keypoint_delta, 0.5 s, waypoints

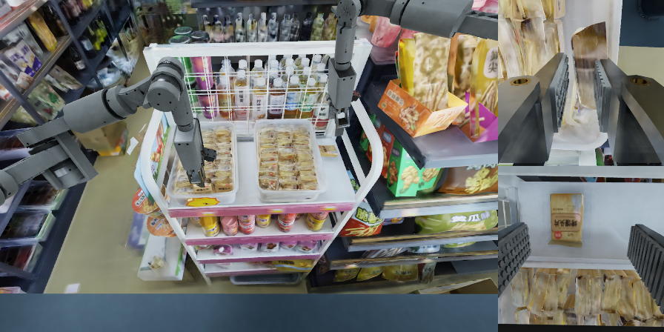R 267 502 557, 19 98 1, 4 0 -100, 67. L -138 545 382, 0 100 -1, 4 -1 -100, 17. Base. Head 0 52. Camera 666, 0 79 62, 100 0 0

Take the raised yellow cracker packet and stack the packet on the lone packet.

R497443471465505503466505494 L518435528547492487528501473 B500500500 E500500
